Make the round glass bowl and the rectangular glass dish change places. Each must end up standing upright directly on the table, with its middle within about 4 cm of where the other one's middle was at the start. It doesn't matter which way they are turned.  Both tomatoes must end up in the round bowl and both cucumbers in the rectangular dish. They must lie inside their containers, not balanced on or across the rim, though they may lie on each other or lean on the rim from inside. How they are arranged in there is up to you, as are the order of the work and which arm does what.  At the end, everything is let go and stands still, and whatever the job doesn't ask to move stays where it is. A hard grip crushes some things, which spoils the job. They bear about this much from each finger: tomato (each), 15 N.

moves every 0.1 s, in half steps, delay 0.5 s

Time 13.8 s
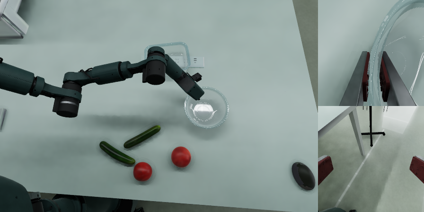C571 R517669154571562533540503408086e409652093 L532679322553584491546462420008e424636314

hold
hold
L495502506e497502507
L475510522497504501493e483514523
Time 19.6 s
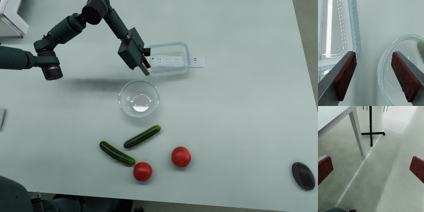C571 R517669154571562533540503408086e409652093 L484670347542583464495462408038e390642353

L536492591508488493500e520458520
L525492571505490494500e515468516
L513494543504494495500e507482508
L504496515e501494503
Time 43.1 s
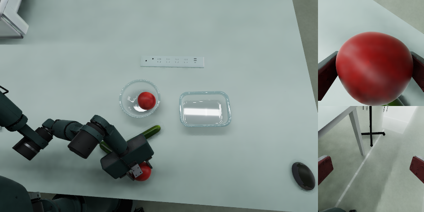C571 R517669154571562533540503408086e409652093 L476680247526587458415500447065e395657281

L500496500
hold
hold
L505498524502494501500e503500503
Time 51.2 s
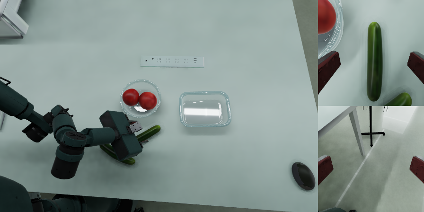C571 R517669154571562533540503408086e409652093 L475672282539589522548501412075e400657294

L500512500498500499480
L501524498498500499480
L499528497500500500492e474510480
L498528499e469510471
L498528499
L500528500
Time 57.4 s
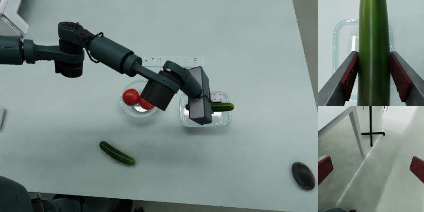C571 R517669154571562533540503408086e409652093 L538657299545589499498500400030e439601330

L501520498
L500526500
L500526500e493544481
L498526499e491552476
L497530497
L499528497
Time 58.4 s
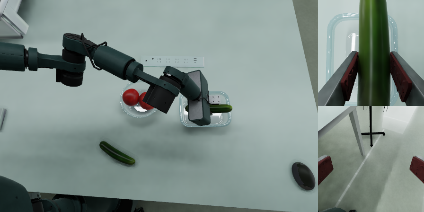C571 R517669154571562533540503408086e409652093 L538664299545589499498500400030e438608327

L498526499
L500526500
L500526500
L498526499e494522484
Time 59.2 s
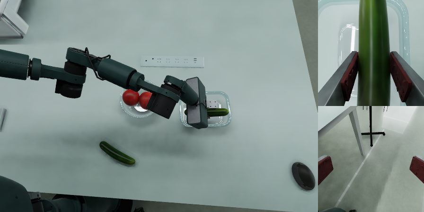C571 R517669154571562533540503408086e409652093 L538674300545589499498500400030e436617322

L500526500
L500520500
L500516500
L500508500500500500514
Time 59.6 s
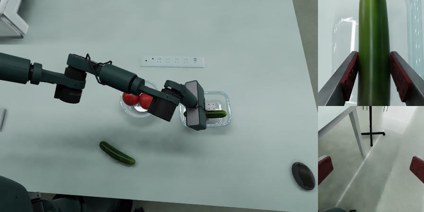C571 R517669154571562533540503408086e409652093 L538679299545590499498500400030e435620319

L500502500500500500509
hold
hold
hold
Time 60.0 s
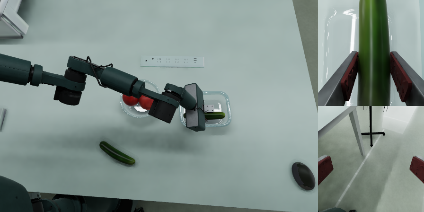C571 R517669154571562533540503408086e409652093 L538684299545590499498500400030e434621318

hold
hold
L500488500
L500478500
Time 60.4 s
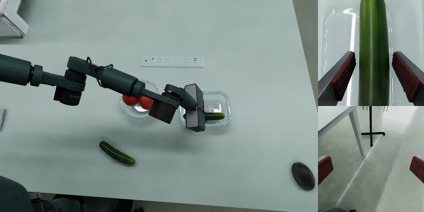C571 R517669154571562533540503408086e409652093 L538685299545589499498500400039e434621318

L498476499
L497474501
L500474500
L500474500
L499474502e501500498
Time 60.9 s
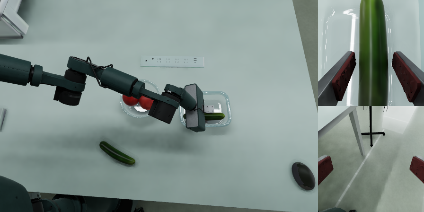C571 R517669154571562533540503408086e409652093 L538685299545589499498500400039e434621318

L499474502
L498476499
L499476497
L500474500
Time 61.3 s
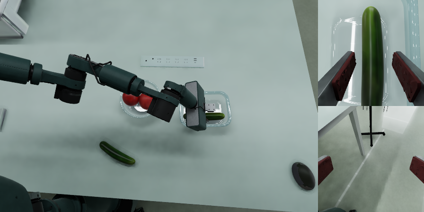C571 R517669154571562533540503408086e409652093 L538678299545589499497500400039e435620319

L499474502
L499474502
L498476499
L498476499
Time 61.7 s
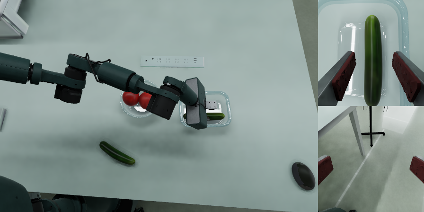C571 R517669154571562533540503408086e409652093 L538673299545589499498500400039e435619320

L500474500
L500474500500500500518
L500474500500500500518
L500484500500500500506
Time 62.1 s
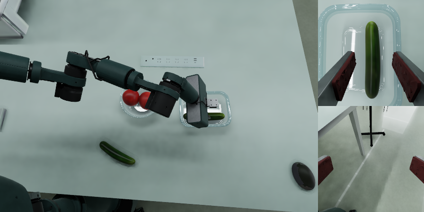C571 R517669154571562533540503408086e409652093 L537667299545589499497500400039e436617320

L500494500
hold
hold
L496502498e497506501
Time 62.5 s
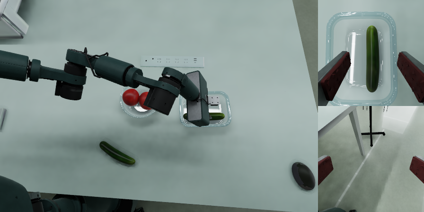C571 R517669154571562533540503408086e409652093 L537662299545589499497501400054e436615321

L486508492500502500500e493514506
L472516479499506502500e487526509
L457524470498510504500e480538511
L442530463496512505500e473546512
L428534455495514506500e467554516
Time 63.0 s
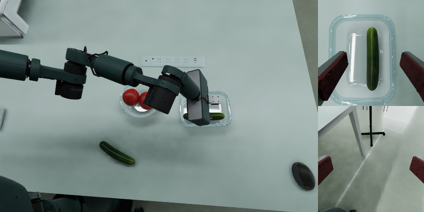C571 R517669154571562533540503408086e409652093 L537660299545589499497500400057e436615321

L413538450495516506500e460558515
L398536445494518508500e453562516
L383538443493520510500e448564514
L374534443491522509500e441564513
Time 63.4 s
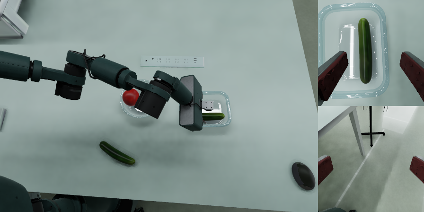C571 R517669154571562533540503408086e409652093 L530663294544590496492499400057e433621323

L364528445491522509500e437560513
L361520448491522509500e436556511
L363514454489522510500e437550509
L371506459490520508500e439544508
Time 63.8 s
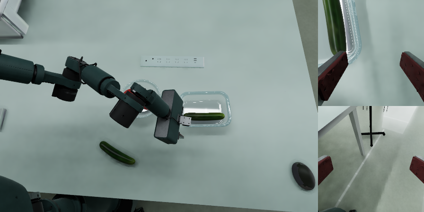C571 R517669154571562533540503408086e409652093 L511670282538591487479494402057e424633326

L381500468490518507500e445536506
L393498476490516508500e449532506
L412496480490512507500e460524502
L435494488494510504500e469516501
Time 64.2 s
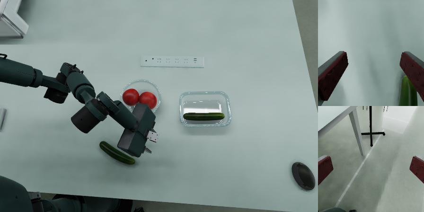C571 R517669154571562533540503408086e409652093 L482674271529592475464486408057e412645328

L465498495497506503500e484508502
L486500498e494504499
hold
hold
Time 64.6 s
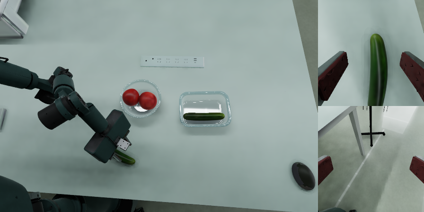C571 R517669154571562533540503408086e409652093 L458674264520591464453477415057e401652329

hold
hold
L500510500
L498522499
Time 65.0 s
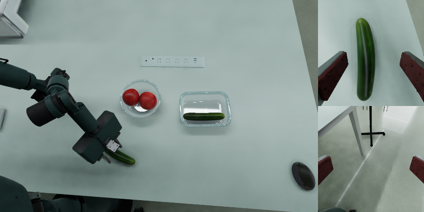C571 R517669154571562533540503408086e409652093 L451674263517591462451474417057e397654330

L496524500e469526462
L496524500e465532451
L495524498
L496524500500498500500
L496524500e470518469
L496524500e468520459
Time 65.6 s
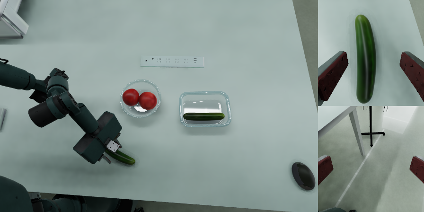C571 R517669154571562533540503408086e409652093 L451676263517591462450474417057e395656329

L494524499
L496526500
L496524500500498500490e475512473
L496524500500498500490e472514465
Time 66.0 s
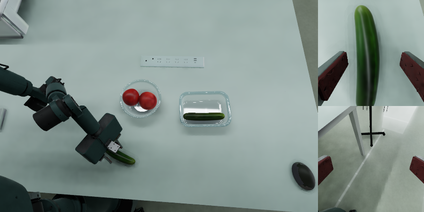C571 R517669154571562533540503408086e409652093 L450681263517591462451474417057e389660324

L496514498499498502469
L498504499499500502472
L500500500500500500487
L500500500500500500488
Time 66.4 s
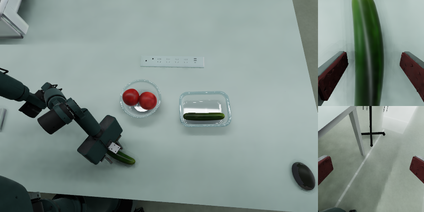C571 R517669154571562533540503408086e409652093 L449687263518591462451474417054e383663319

L500500500500500500488
hold
L500488500
L500476500
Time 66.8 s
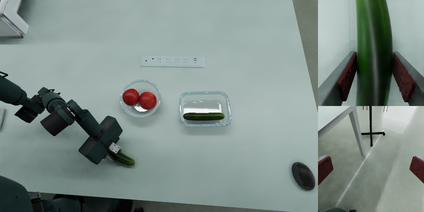C571 R517669154571562533540503408086e409652093 L448689263517591462452474416034e380664315

L500472500
L500472500e511502466
L502474501e510502458
L501472498
L501472498
L503472499
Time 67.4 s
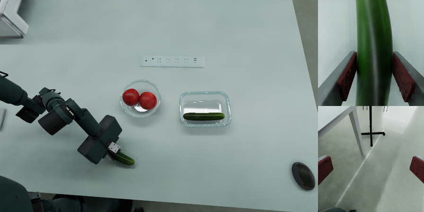C571 R517669154571562533540503408086e409652093 L448686263517591462452474416034e381664314

L501472498e518496471
L500470500e517496466
L501472498
L500474500
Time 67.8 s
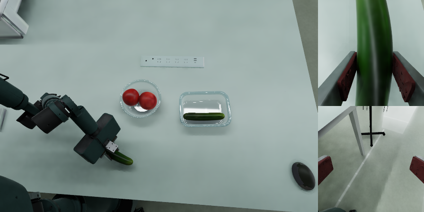C571 R517669154571562533540503408086e409652093 L448681263517591462452474416034e384664309

L500472500
L502472501
L503484499e512496479
L501494498e502498481
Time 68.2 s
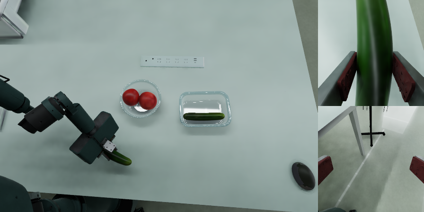C571 R517669154571562533540503408086e409652093 L448675263517591462452474416034e388663304

hold
hold
hold
L506500501e504498502
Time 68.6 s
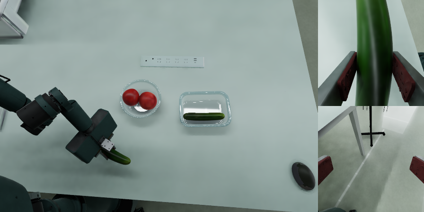C571 R517669154571562533540503408086e409652093 L449669263517591462452474416034e392661302

L524502506503496499490e512494503
L547506512506492496490e522490505
L571506519509488495490e533484509
L593506527509484495490e545478512
L607506535510482493490e552472512
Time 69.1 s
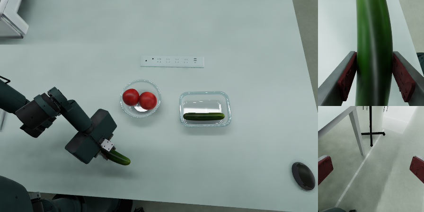C571 R517669154571562533540503408086e409652093 L449669263517591462452474416034e393661301

L616502544511480494490e556466512
L627498553512480492490e562460513
L630496561510480492490e560456514
L632490568509478491490e560450514
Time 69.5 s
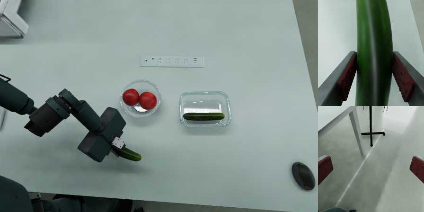C571 R517669154571562533540503408086e409652093 L457670266520592467456478413034e396659302

L626488572509478491490e559448511
L618484573509480491490e557444510
L608484571508482493490e553442509
L601480568506484492490e550440505
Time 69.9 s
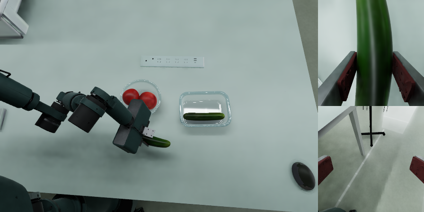C571 R517669154571562533540503408086e409652093 L482671275529593478468487406034e408653304

L588480562505486494490e544442505
L575480553502488495490e540444505
L559484544502492495490e531450503
L548486535502494496490e526458501
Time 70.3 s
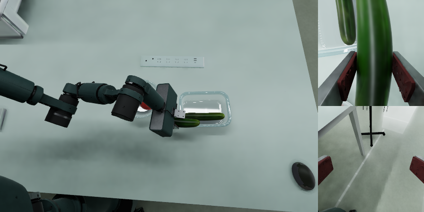C571 R517669154571562533540503408086e409652093 L512670292538592490485496401034e422640307

L537490525501494498490e521464498
L528488517e513474499
L516492509e506486501
L507496503e502496501
